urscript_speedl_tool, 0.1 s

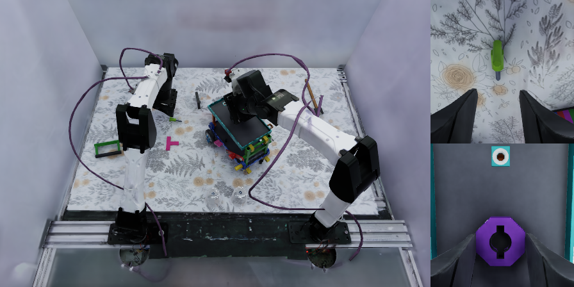R 68 742 553, -38 71 59, 84 0 54, 42. L -190 863 659, -23 97 3, 10 -1 100, 36. Camera 937, -1 86 50, 100 1 0

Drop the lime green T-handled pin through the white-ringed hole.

speedl(in_tool([0.000, 0.000, 0.000, 0.00, 0.00, 0.00]), a=5) # right
rq_move(255) # right
speedl(in_tool([-0.004, -0.004, 0.014, 0.02, 0.01, 0.01]), a=5) # left
rq_move(153) # left
